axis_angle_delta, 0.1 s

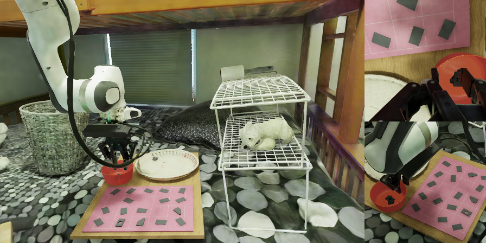R 445 277 91, 1 0 -100, -74 67 -1, 36. Camera 225 -512 488, 50 82 -29, 85 -53 -4

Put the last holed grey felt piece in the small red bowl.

position: -4.5 -9.7 0.6; rotation: -0.03 0.50 0.86 1.8; gripper: 3.6
